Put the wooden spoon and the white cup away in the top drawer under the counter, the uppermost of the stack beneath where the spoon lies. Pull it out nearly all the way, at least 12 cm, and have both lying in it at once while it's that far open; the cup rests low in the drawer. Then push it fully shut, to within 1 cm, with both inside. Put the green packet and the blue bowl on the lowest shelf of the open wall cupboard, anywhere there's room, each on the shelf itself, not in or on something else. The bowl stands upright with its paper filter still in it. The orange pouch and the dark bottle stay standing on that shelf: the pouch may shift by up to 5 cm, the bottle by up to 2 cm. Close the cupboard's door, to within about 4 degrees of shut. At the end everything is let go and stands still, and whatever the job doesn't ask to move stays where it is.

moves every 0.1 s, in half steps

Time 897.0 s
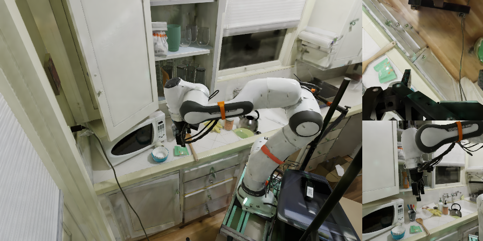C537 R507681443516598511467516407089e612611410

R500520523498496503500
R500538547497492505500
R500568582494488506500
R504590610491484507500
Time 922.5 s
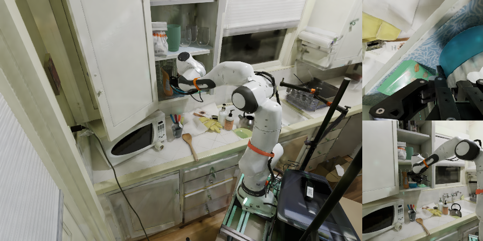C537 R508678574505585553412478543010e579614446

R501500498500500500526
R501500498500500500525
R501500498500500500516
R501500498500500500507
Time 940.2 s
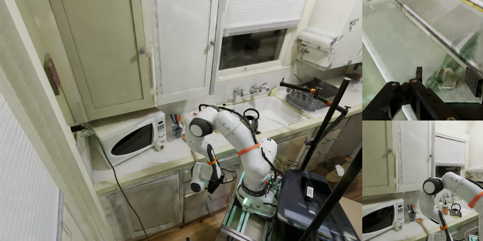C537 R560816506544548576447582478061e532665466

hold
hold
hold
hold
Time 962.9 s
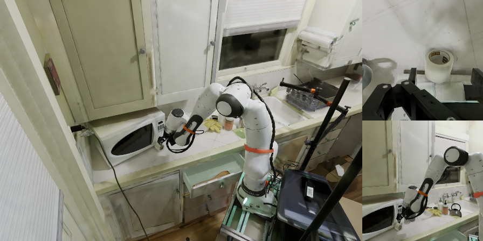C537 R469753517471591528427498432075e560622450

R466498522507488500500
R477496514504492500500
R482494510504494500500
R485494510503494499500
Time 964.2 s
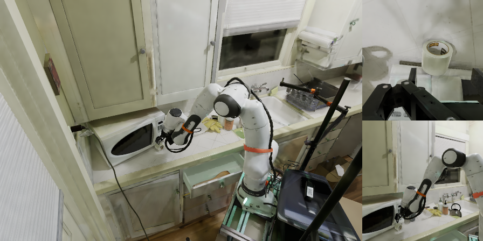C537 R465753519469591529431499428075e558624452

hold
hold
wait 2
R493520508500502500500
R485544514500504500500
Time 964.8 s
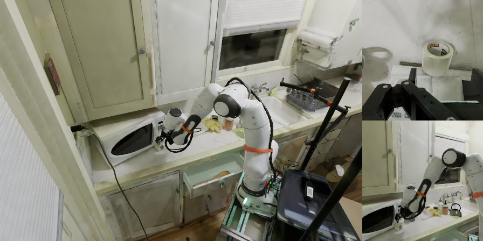C537 R466753519470591529431500428075e557625453

R475570522
R467590531502508501500
R459594534502508504500
R453592532502508504500
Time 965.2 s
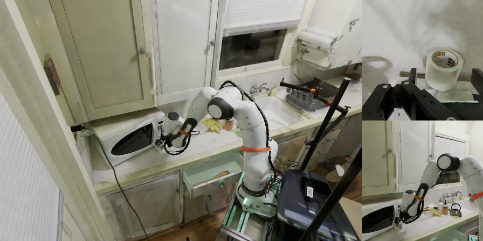C537 R465762522472592528429500429075e552630456

R457574525504506505500
R462554524504506505500
R471532517503506507500
R478514513503504507500
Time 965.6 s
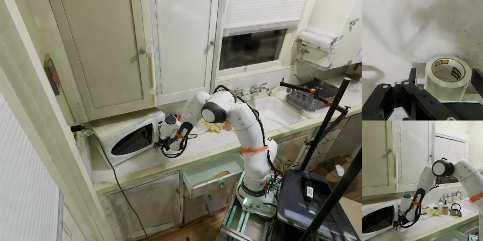C537 R461772525473592529428501430075e546638459

R483504509503504507500
R487502506503504507500
R491502504503504507500
R492504502503504507500
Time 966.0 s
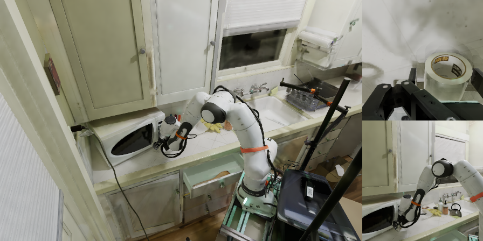C537 R460772526472591529428500431075e545639460

R493504500
R494504499
R497502498
hold
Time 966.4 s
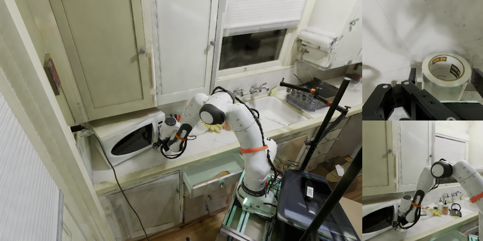C537 R459773526471591531427499432075e544639459

hold
hold
hold
hold
hold
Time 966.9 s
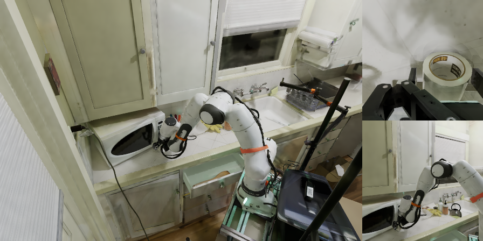C537 R459773526471591531427500432075e544639459

R501498498500500500460
R501498498500500500460
R501498498500500500460
R501498498500500500460
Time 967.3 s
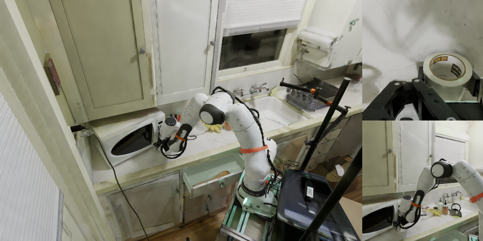C537 R459773526471590531427500432056e544639459

R501498498500500500460
R501498498500500500460
R501498498500500500460
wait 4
R515470486498500496490
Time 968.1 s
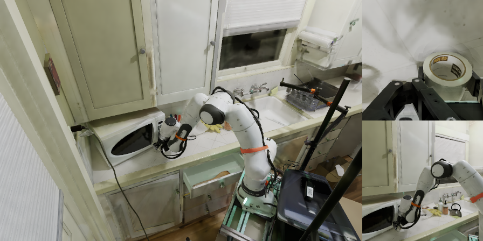C537 R459773526471590531427499432056e544639458

R528444473
R568420445491502488490
R606408417486504480490
R647428395485506475490
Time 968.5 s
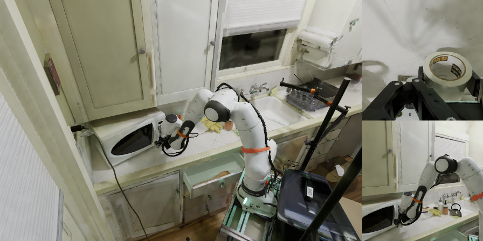C537 R464764521475592529426501433056e550631454

R673450383485508475490
R690476379487508478490
R695492377492508481490
R695496382496510484490
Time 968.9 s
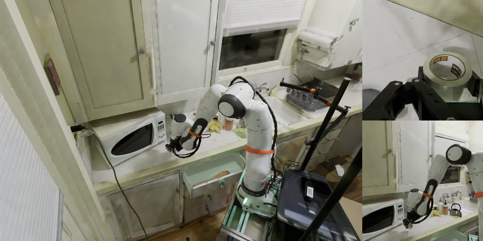C537 R488761507485596526424506436056e563619446

R690494383498510487490
R684492384500512488490
R679492386502512489490
R662518402502514489490
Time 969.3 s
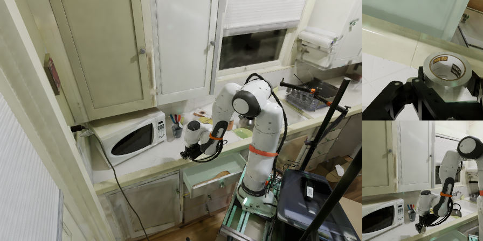C537 R512763493493596526421510439056e575613439

R648544421504514489490
R612578458506516487490
R582606488506516487490
R547630514504516489490
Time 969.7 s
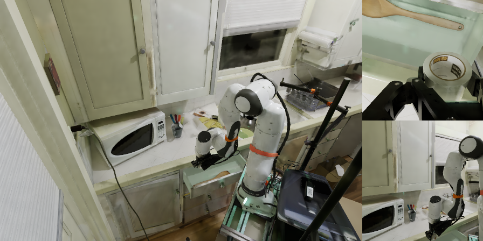C537 R532773482500596529417517446056e576614441

R524650531504516489490
R505654538501514494490
R494652536498510496490
R486638531496506500490
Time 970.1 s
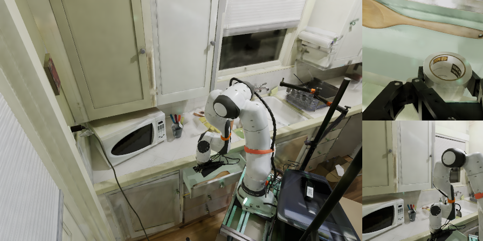C537 R536790486506594532414521453056e558624451

R483624527493506503490
R483612527494504506490
R485602528495504509490
R486598531496502507490
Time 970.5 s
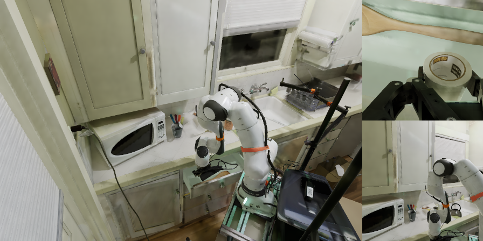C537 R536804489505595530413519455056e549637462

R486596531496502507490
R485584526497502505490
R483572520
R484550511
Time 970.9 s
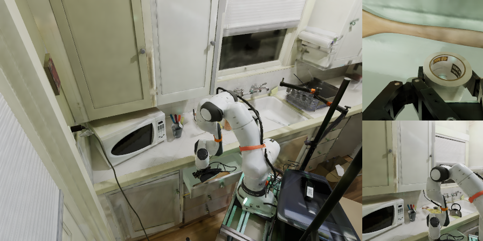C537 R536814493505595529412518456056e548646471

R482532506
R482518503
R485512502
R487510502
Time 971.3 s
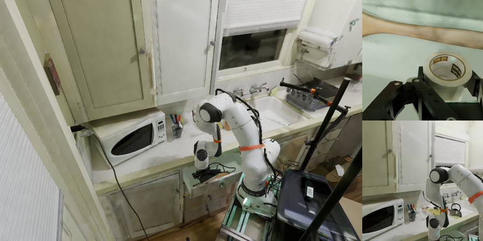C537 R535817493504596529412518456056e547648472

R489510503
R492508502
R496508502
R499504502
